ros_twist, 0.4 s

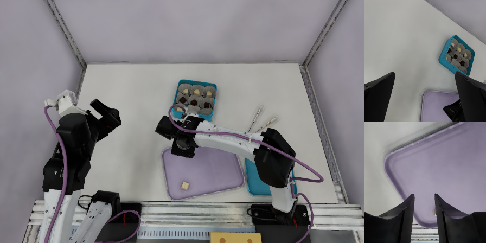R 207 51 92, 34 5 -94, -16 -98 -10, 29. L 231 290 311, 92 10 -37, 27 -85 46, 86. Camera -160 18 965, 50 3 -86, 2 -100 -3

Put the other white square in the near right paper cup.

right_twist: {linear: {x: -0.111, y: -0.009, z: -0.014}, angular: {x: -0.09, y: 0.01, z: -0.17}}
right_gripper: {position: 0.028}
left_twist: {linear: {x: 0.000, y: 0.000, z: 0.000}, angular: {x: 0.00, y: 0.00, z: 0.00}}
left_gripper: {position: 0.086}
